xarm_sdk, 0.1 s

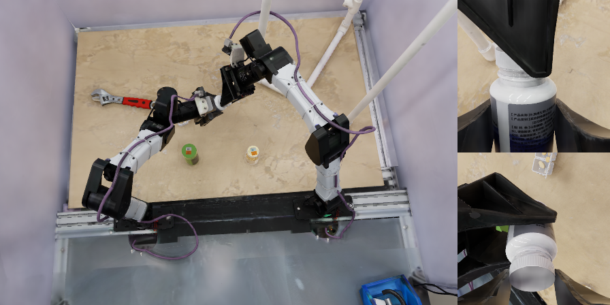R 330 1 212, 0 69 -72, 45 -65 -62, 38. L 332 31 172, 31 -92 -24, -94 -25 -23, 50. Camera -123 19 1215, 27 -1 -96, -6 -100 -1
right.set_servo_cartesian([330.2, 0.6, 211.6, -139.4, -18.3, 19.8])
right.set_gripper_position(375)
left.set_servo_cartesian([331.9, 31.3, 171.9, -135.9, -70.3, -117.4])
left.set_gripper_position(492)

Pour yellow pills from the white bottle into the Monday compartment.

right.set_servo_cartesian([330.3, 0.7, 211.8, -139.4, -18.4, 19.8])
right.set_gripper_position(0)
left.set_servo_cartesian([331.5, 25.3, 178.5, -134.0, -70.4, -119.4])
left.set_gripper_position(84)
